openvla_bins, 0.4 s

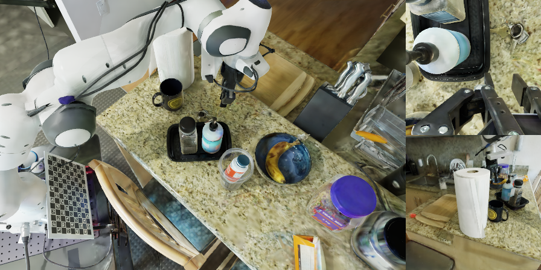R 68 -114 895, -19 56 80, 1 -82 58, 28. Camera 887, 2 -46 -89

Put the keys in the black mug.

125 124 142 129 133 141 82
